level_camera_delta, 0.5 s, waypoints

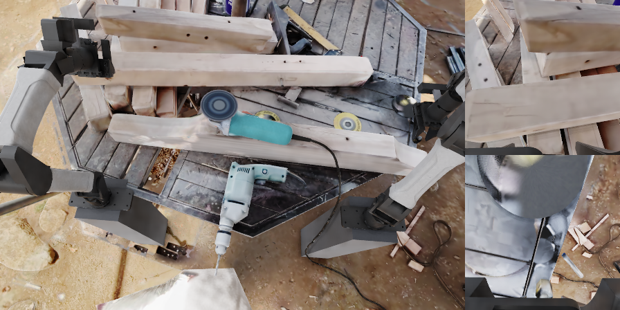R 674 875 458, 0 100 -1, 100 0 -8, 44. L -394 687 584, 4 67 74, 100 1 -6, 74. Camera 901, 1 91 41, 100 -1 0

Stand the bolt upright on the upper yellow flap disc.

R501510502501500500499 L500500500
